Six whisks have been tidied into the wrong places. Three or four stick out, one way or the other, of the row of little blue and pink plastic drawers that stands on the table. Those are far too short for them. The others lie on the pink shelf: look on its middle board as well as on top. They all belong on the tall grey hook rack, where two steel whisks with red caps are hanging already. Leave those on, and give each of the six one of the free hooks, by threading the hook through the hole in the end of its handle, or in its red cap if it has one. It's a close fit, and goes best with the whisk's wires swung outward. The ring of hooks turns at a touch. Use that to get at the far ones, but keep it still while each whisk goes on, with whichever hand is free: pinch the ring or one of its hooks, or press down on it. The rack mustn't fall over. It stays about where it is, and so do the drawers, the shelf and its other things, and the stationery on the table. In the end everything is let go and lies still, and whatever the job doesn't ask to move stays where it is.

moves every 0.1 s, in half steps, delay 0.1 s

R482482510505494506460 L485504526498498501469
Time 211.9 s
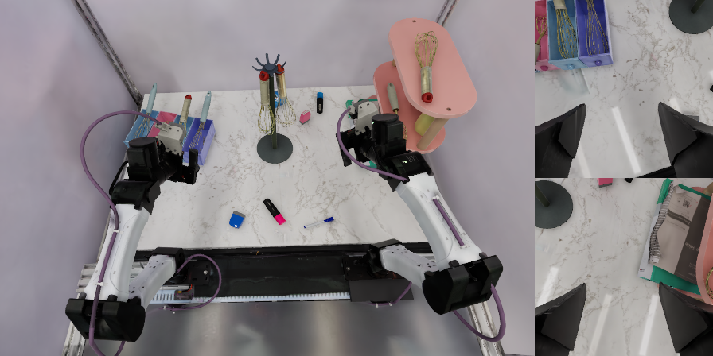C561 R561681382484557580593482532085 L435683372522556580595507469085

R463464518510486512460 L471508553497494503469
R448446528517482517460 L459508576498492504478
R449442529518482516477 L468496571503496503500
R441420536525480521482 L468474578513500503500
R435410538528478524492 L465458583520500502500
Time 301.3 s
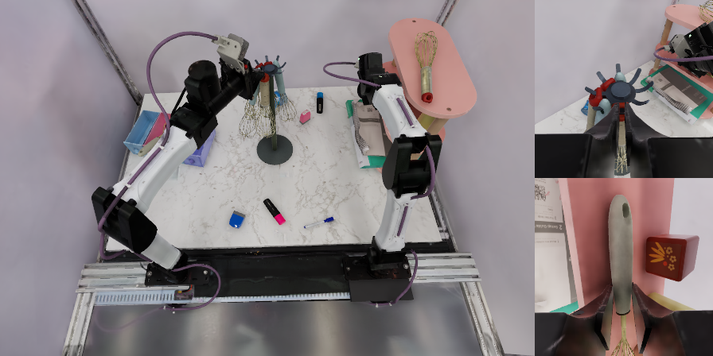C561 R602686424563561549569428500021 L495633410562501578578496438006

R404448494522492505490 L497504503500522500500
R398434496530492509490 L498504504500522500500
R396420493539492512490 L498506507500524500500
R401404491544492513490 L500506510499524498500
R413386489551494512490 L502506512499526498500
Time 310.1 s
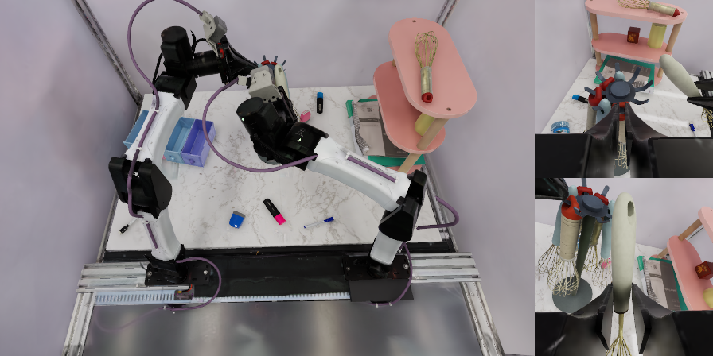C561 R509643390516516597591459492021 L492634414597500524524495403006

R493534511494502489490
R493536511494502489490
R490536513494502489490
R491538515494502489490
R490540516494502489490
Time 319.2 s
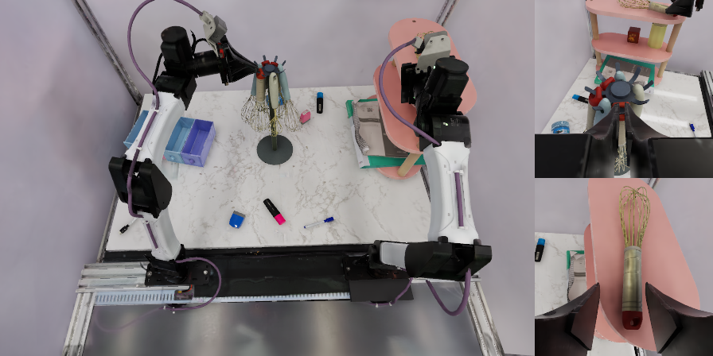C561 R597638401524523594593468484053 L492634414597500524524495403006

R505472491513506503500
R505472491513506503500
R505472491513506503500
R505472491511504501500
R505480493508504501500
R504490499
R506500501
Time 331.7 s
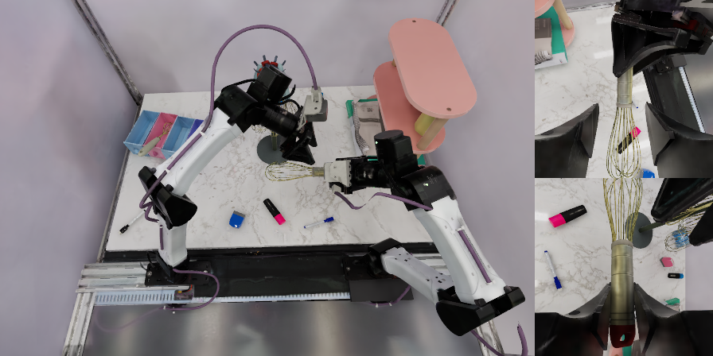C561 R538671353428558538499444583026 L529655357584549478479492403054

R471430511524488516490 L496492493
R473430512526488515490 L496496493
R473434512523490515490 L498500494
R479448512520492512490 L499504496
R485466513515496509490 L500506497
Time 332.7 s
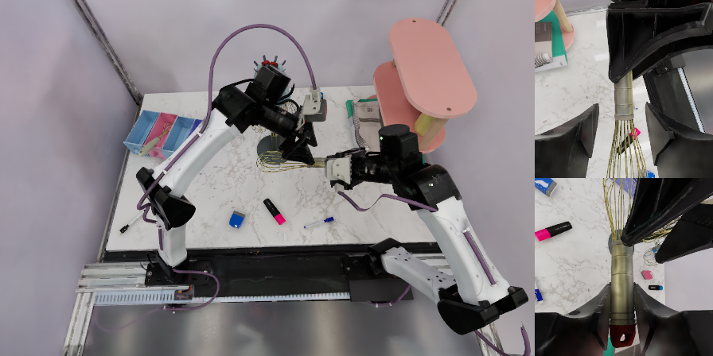C561 R534662354421548540499435576026 L528653356585548477478493403054

R504508499
R504508499
R504508499
R503508500
R503508500
R503508500
R504508499
R503508500 L509518495498498504489
R503508500 L516528492501496507489
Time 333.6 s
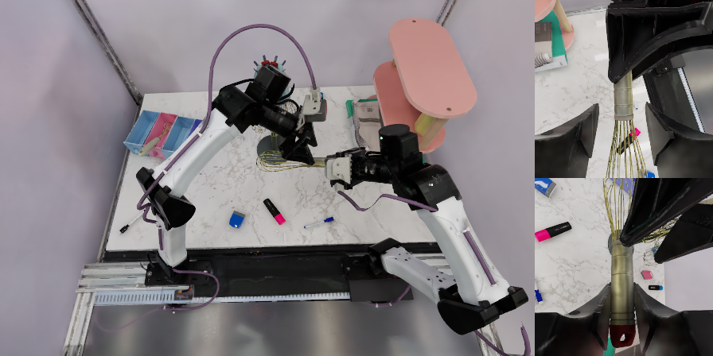C561 R534661354421548540499435576025 L528653356585548477478493403053

R503508500 L521532491501496507492
R503506500 L520526499504494505500
R502506499 L516516507506492501500
R502504499 L513514513507492499500
L510504512507492499500
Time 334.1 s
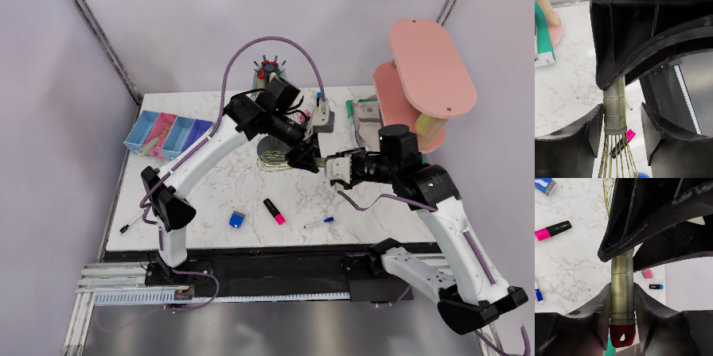C561 R534662354422548540499435576025 L532661353582551474477488403044

L510500512509494498500
L509500511509494498500
L509506511509494498500
L510510510507494499500
L509504511506492498500
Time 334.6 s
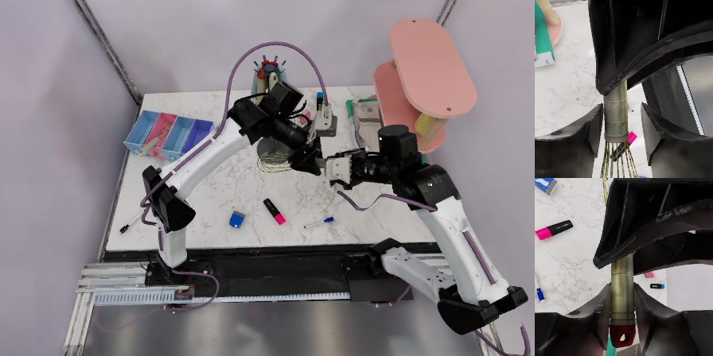C561 R534663354422549540499436577025 L533663352582551475477489403044

L506496511506492498500
L503492513506492498500
L500488513506494498500
L502490512506494498500
L500490510506494498500
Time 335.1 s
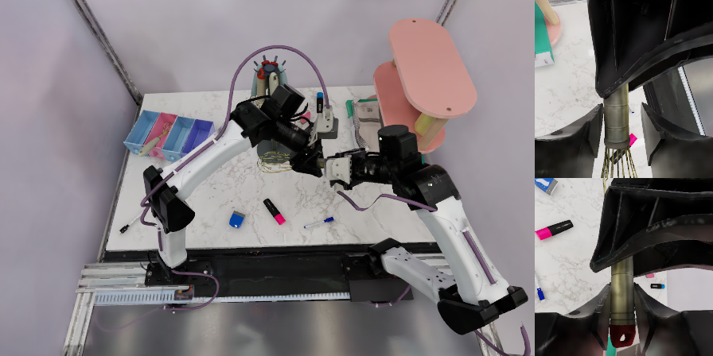C561 R534663354422549540499436577025 L534665352582551475477489403044

L500490510506494498500
L499492508504496499460
L499498506503498500460
L500504503501500502469
L500504500498500501475
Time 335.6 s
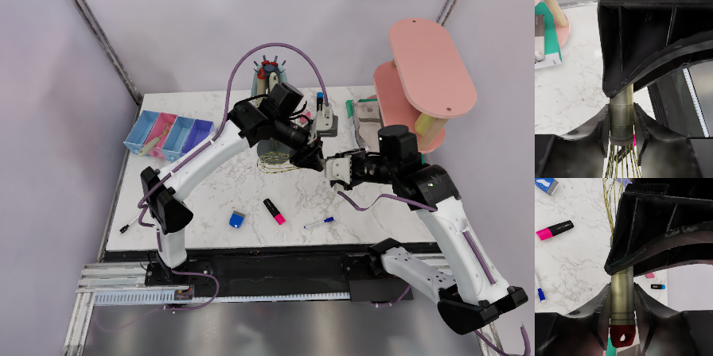C561 R534663354422549539499436577025 L534663354584550479480493402026

L500504500498500501475
L500504500498500501475
L500504500
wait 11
R500498500500500500517
R500498500500500500517
R500498500500500500517
hold
hold
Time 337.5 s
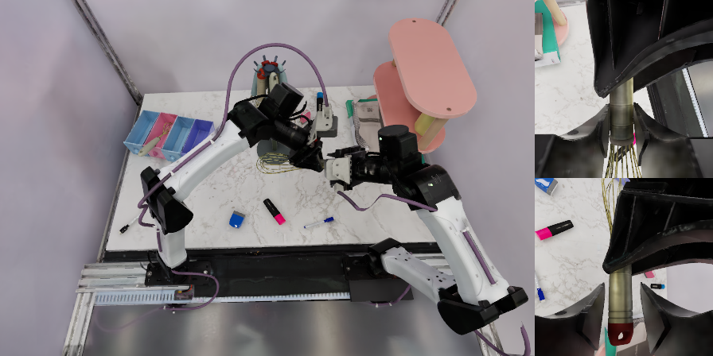C561 R534663354422549540499436577041 L534663353583551478480492402026

hold
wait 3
R499478480
R499454462
R499456462
R508454460496506508482
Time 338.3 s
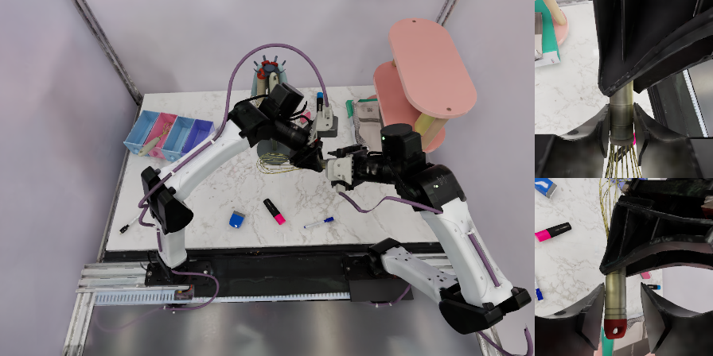C561 R533657352421547540498433575042 L534663353583551478480492402026

R519458461492514512482
R522458461490514513487
R523442465494516521500 L487486513502490496490
R525440471493520526500 L474472524504478492490
R525446477492520528500 L467466530502472490490
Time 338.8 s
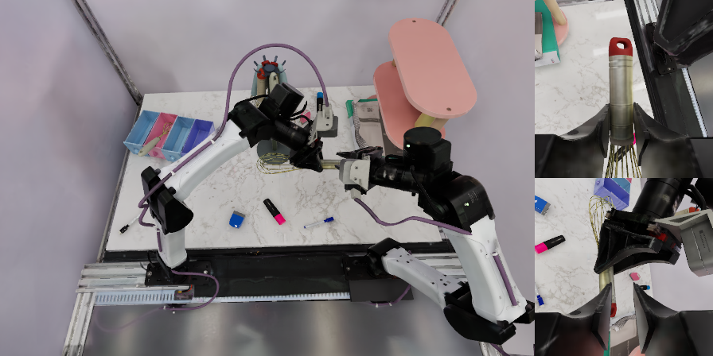C561 R536644345419537546509430571025 L534664354583551479481491402026

R524434485493520532500 L454448535506464485490
R521426493495520535500 L452426539511462478490
R513430497497516534500 L457430536512464480490
R503422500499510537500 L460434536512464480490
R498412507501506538500 L462442536510464481490
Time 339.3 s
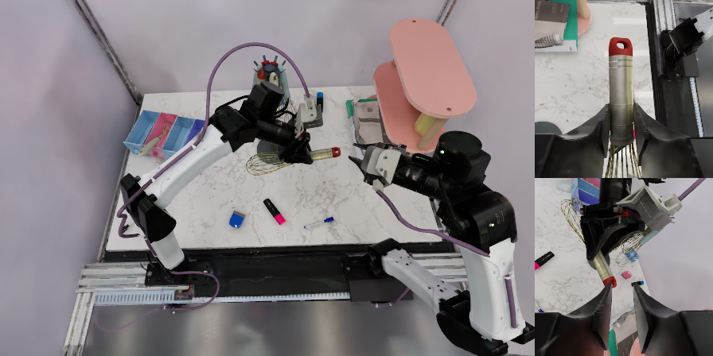C561 R542631343421522557530433568025 L527659359588547495499491400026

R497406515502506540500 L460452536508464481490
R490408532499502540500 L457450538508464481490
R480418548495496538500 L457446538509464480490
R476422562492494538500 L458442537511464478490
R480442551491494530500 L467450530509472482490
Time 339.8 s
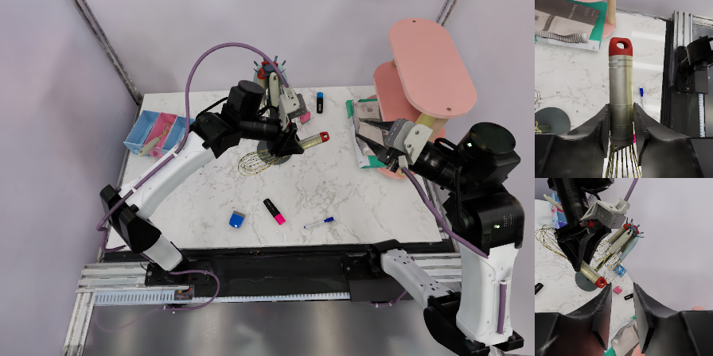C561 R542614347422504562548440564025 L520655365590541513518492402026

R480456558489494527500 L466454528509472482490
R482466567486494527500 L465454529510470481490
R484466581483492527500 L457458533510466481490
R486476571485494523500 L463456528510472481490
R486492577483494520500 L463448531512472480490
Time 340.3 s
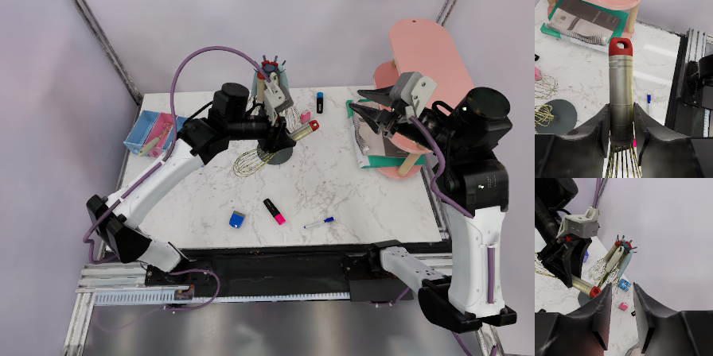C561 R539607360421496561555452569025 L514652369589536528533491406026

R485500572481494518500 L461450532512470480490
R485502580480494519500 L456454534511466478490
R491500562484496516500 L462458529510472481490
R490508563484496516500 L460454530512470480490
R486520568481494515500 L460452533512470480490
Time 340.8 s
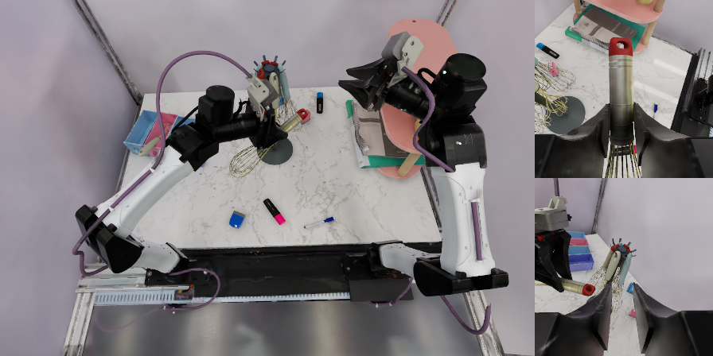C561 R537609376420497559557467575025 L509648373587529541545489412026

R483522574481494515500 L454454535511466478490
R487522563482494512500 L460456530510472481490
R484532565480496511500 L459454532512470480490
R479534559482494512500 L457454533513470479490
R474536563482494512500 L452456537512466477490
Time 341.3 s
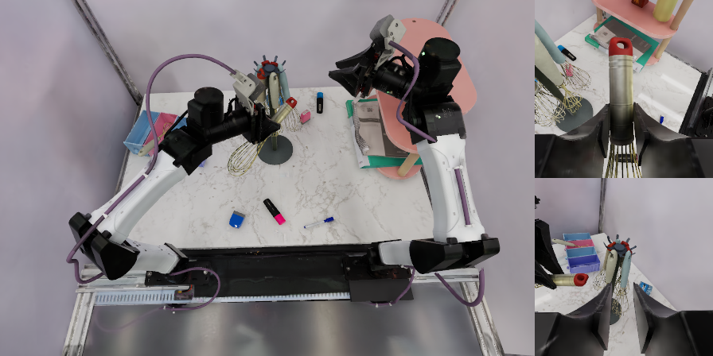C561 R534615389418499558557480580025 L503645377582522553557486419026

R476532553483494511500 L457458530512470480490
R468544552482492510500 L456452531513470479490
R459548547482490510500 L454452533515470477490
R451556551482488510500 L448452538514466476490
R459552542484490508500 L454456533513470479490
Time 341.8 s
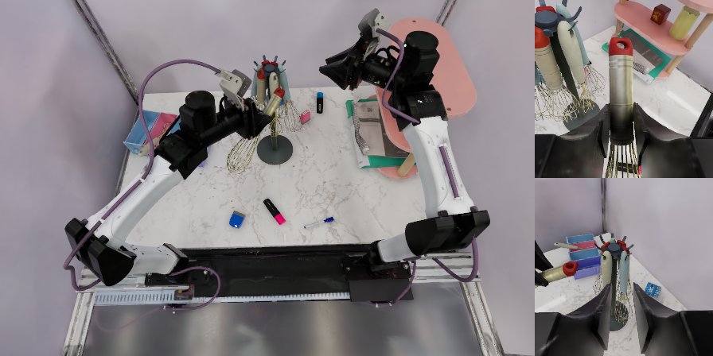C561 R530621399417501556555491583025 L497643382574515565567482428026

R455560540481490508500 L459456532515472480490
R453558531482490507500 L462460529513474481490
R448558528484490506500 L462464529513474481490
R452560527483492504500 L462464526512476483490
R468550521484496503500 L467466520513480484490
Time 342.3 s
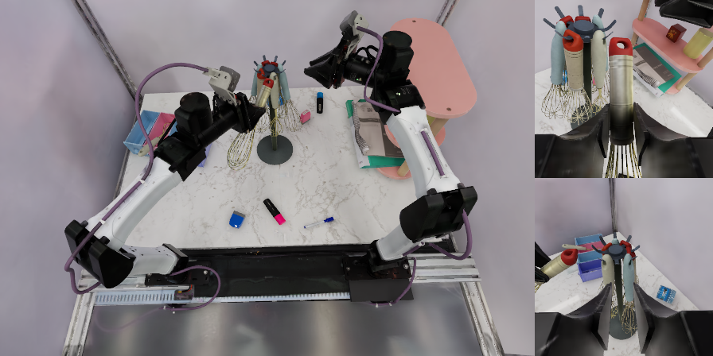C561 R522629406414502551551499586025 L493642388566510574574479437026

R473538520488498502500 L474470519513484487490
R473528517491498502500 L480476517512488490490
R470522517494500502500 L483480517511490491490
R472518516 L486484517512490493490
R476508515 L486488517511490494490
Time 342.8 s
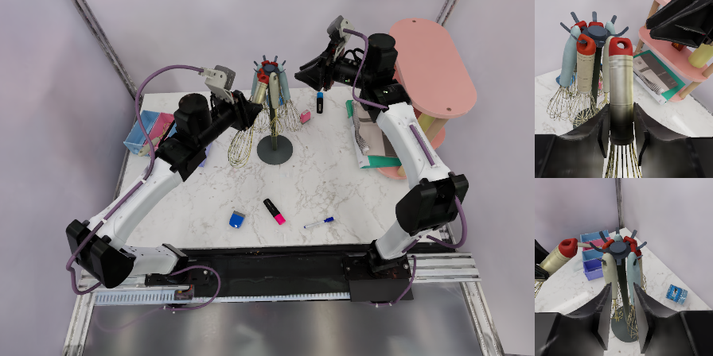C561 R516635409412505548548504588025 L491642390563507578577477440026

R480502514 L488492517509492495490
R480502517 L490494519508492494490
R480502517 L489496522508492494490
R485502513 L490496519506492495490
R489500509 L489492515507492496490
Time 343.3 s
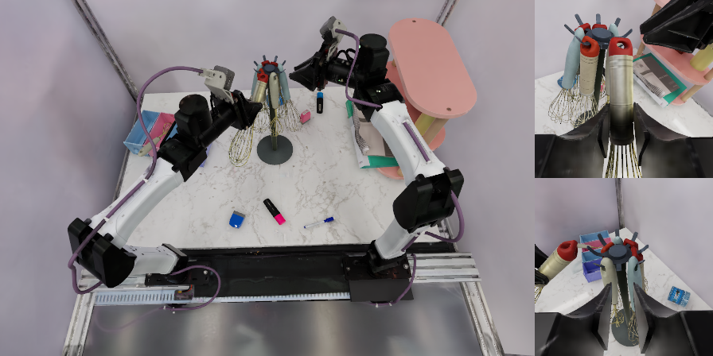C561 R513636410412505548548504588025 L491642391562505578577477440026

R495496507 L489488512507492496490
R495496507 L489486509509492495490
R494496505 L489486509507494496490
R494498505 L489488509507494496490
R494500505 L491488508507494496490
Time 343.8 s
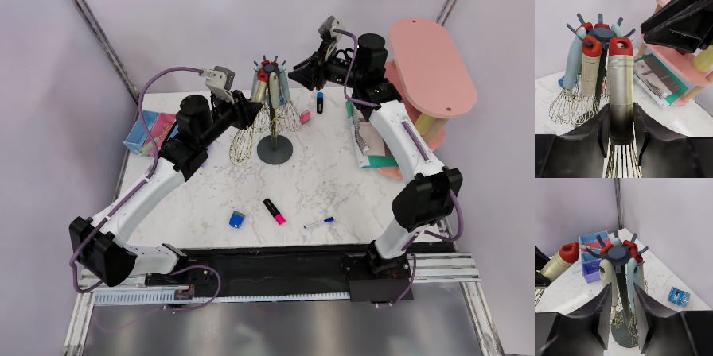C561 R513636411413504548549505587025 L491643392561504579577477441026

R495500504 L492490506506496498490
L494492502
L496492501
L497496500
L500498497
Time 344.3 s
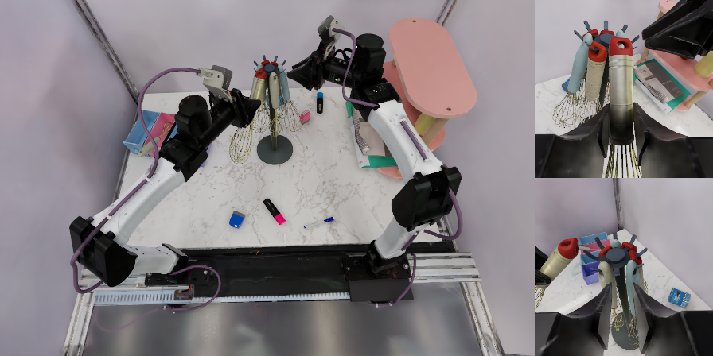C561 R512636412413504549549505587025 L489642394560502580578477442026

L500498497
L500498497
hold
L500498497
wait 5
R486500499500494500500
R476500499502492499500
R469502500503490497500
R476506499502492499500
R481508502502494499500
R485506504
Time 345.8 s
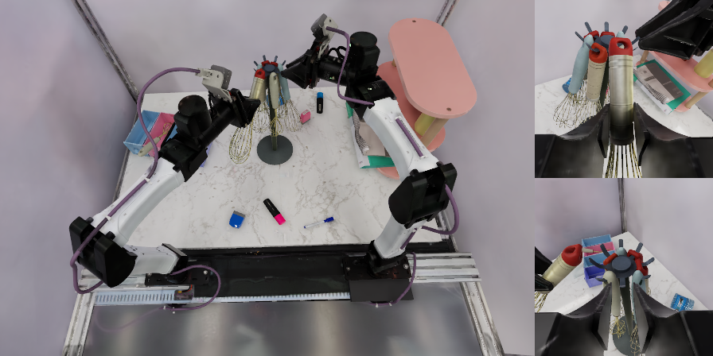C561 R508635412411503546546504588025 L489641394559501580578477442026

R484504506502494499500
R482502507502494499500
R488502505
R493504501
R496506498
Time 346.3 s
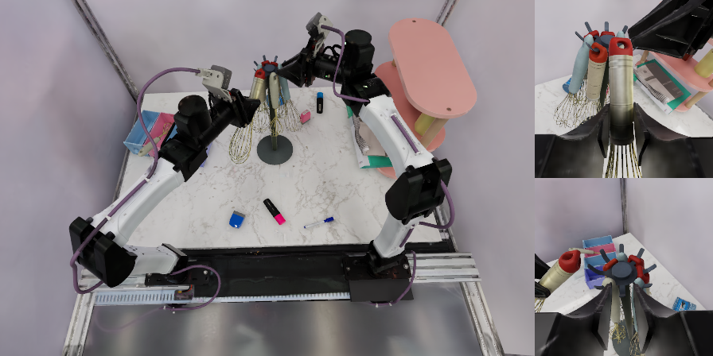C561 R505635413411503545545504589025 L489641394559501580579477442026

R499506498
R499506498
R499506498
R499506498
R499504498500498500482
R500504497500498500482
R502502499500500500487
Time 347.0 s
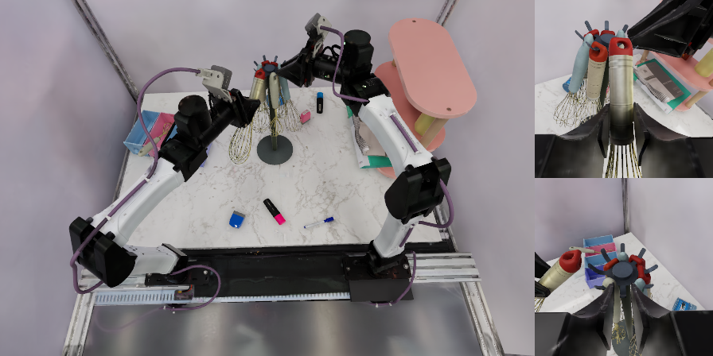C561 R505636413410503544544503590013 L489642394559502580579477442026

hold
hold
hold
R500502497500500500507
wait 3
R502506499
R500510500
R502510499
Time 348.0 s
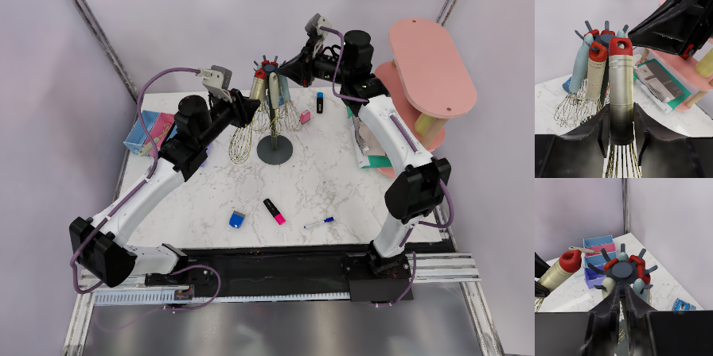C561 R505636413410503544544503590006 L489642394559502580579477442026

R502510499
R502510499
R502510499
R502510499
R502510499
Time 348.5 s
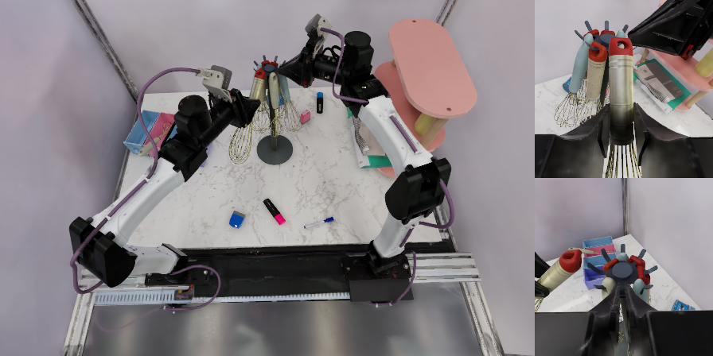C561 R505636413410502544544502590006 L489642394559502580579477442026

R502510499
R502510499
R502510499
R500510500
R500510500493500498500
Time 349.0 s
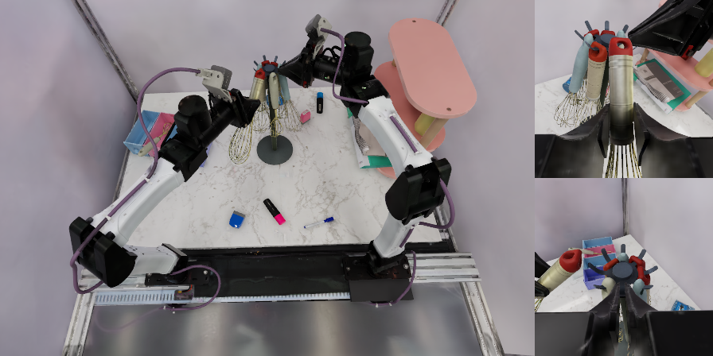C561 R505636413410501544544502590006 L489642394559502580579477442026

R500510500
R500510500
R500510500 L498498504500498500490
R500510500 L496496508
R500508500 L496498508
R500508500 L498502507
R500508500 L501510504
R500508500 L503512503
R500508500 L503512503
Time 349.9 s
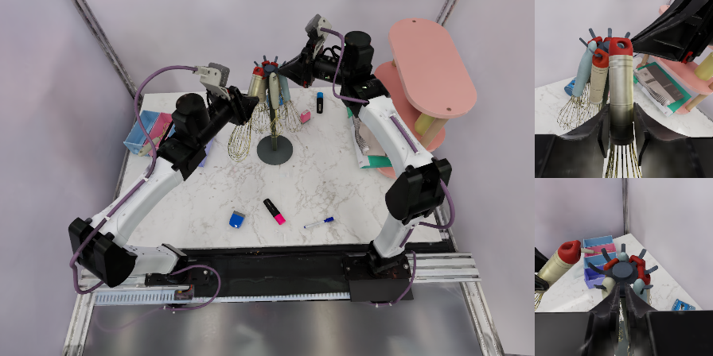C561 R505636413410502544544502590006 L488639394559500581579477443026

R500506503 L503512503
R500504503 L503512503
R500504503 L503512503
R500504503 L503510503
R500504503 L503510503
R500504503 L503508503
R500504503 L503508503
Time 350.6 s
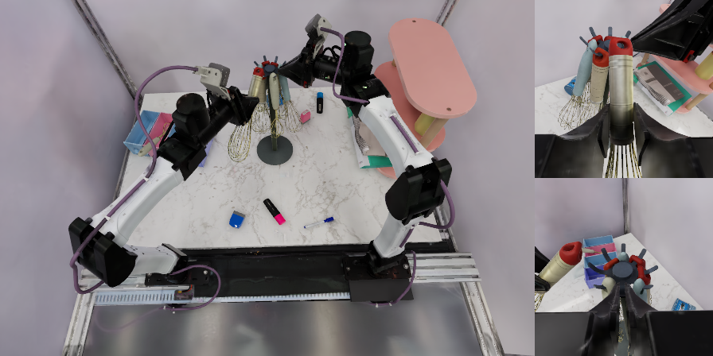C561 R505636413410503544544502590006 L488640394559501581579477443026

R500504503 L501504502
R500504503
R500506503
R498504501
R498506501 L502504499
R498506501 L503508500
R500506503 L504512502497500500490
R498506501 L505516503
R498506501 L507518505496500501490
R498506501 L508520506
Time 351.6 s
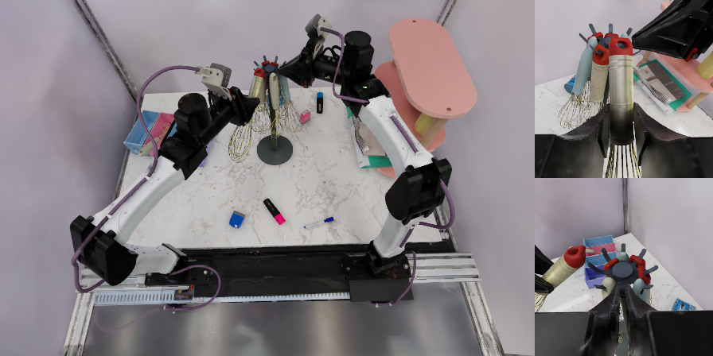C561 R505636413410503544544502590006 L489641395559502581579477443026

R501506502 L508520506
R501506502 L507520505496500501490
R498506501 L507518505
R498504501 L508520506496500501490
R500504500 L507516505
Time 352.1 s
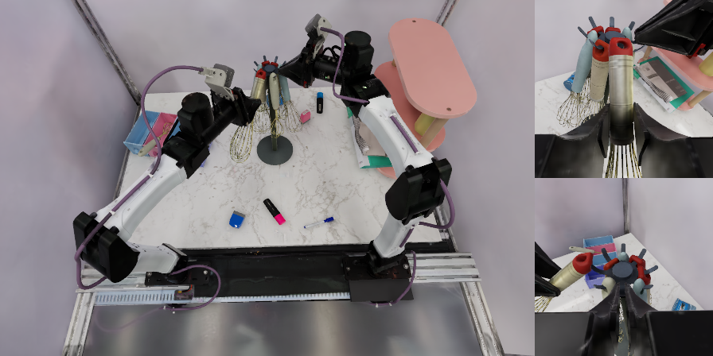C561 R505636413410503544544503590006 L490644396559504581579477444026

R500504500 L505512503
R500504500 L503506500
R500504500 L503502497
R500504500
R500504500
R500504500
R500504500
R500504500
R500504500
R500504500
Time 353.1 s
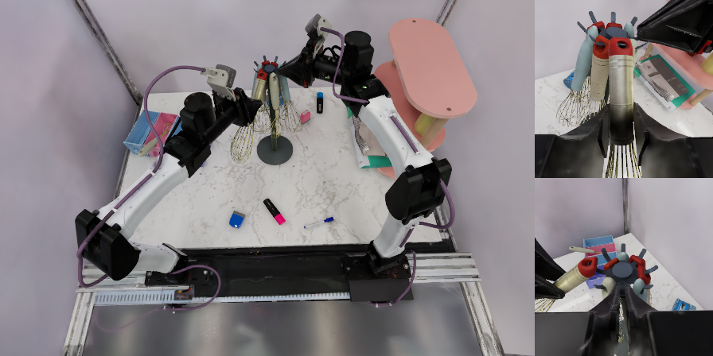C561 R505636413410503544544503590006 L490646397558506581580477444026

R500504500
R498504501
L502508506511502494490
L505514512521502491490
L506516516530502486490
L507506518536504484490
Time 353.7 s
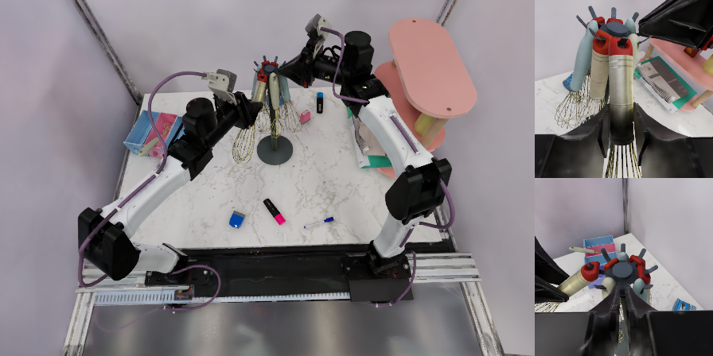C561 R505636413410502543544503590006 L491648398558501581579477443026

L509508521537504482490
L511508522538504484490
L511506522538502484490
L508500519540502485490
L507500518543500486490
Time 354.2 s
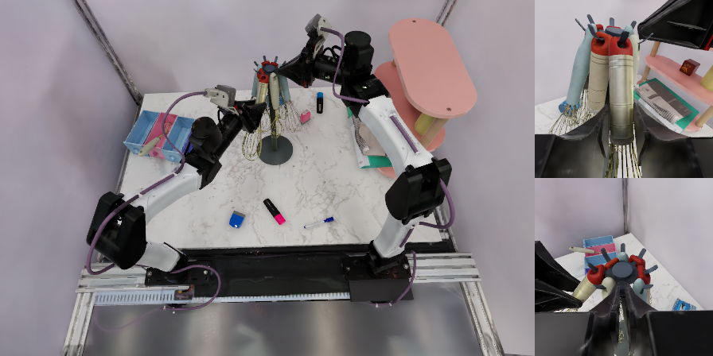C561 R505636413410502544544503590006 L493652401557478579576479439026

L507500518543500486490
L502496512534500490490
L498492507522500495490
L497490503513500503514
L496490501508500504514
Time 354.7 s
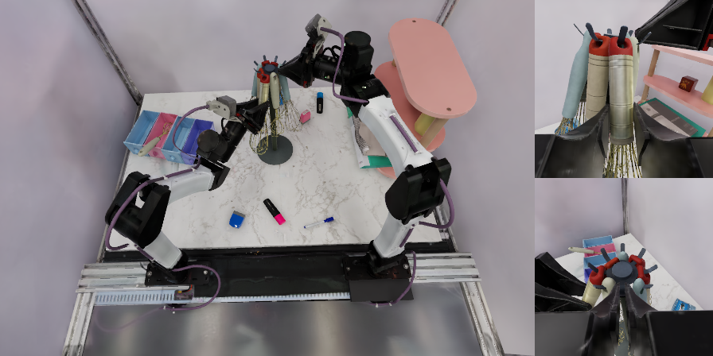C561 R505636413410502544544503590006 L494653403555460574575483436026

L496494501507500505513
L497500503505500506500
L498504504502500506500
L498506504
L501508504
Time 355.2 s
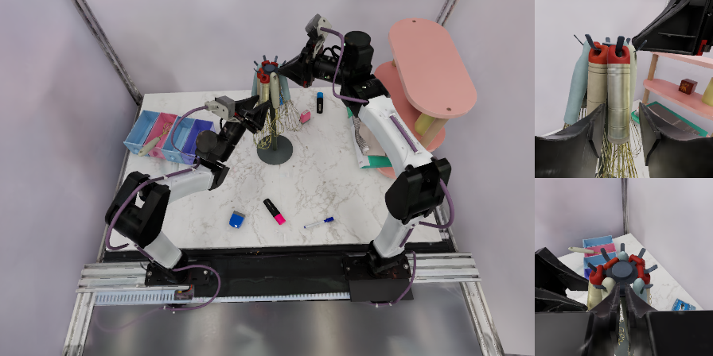C561 R505636413410502544544503590006 L494651403555457572575486435039

L501506504
L501506504
L485504481
L468500459
L446508454491498505515
